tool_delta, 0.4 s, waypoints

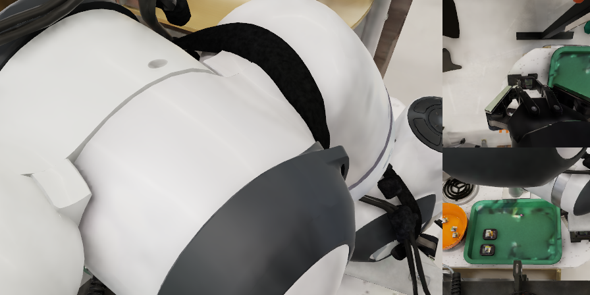R 200 911 326, -2 100 -2, -95 -1 33, 43. Camera 954, 0 88 48, 100 0 0

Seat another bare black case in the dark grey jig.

R491499499500497498490
